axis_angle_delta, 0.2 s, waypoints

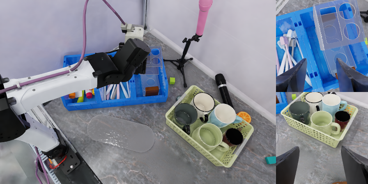R 275 -195 260, 83 55 -11, 56 -83 1, 66. L 430 304 218, 72 46 -53, 57 -82 7, 43. Camera 145 -3 767, 32 33 -89, 73 -69 0

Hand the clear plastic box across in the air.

right position: 0.0 2.1 1.9; rotation: -0.18 -0.41 0.89 8.3; gripper: 6.0
left position: 2.0 1.2 -0.9; rotation: -0.04 0.42 0.91 7.6; gripper: 3.6
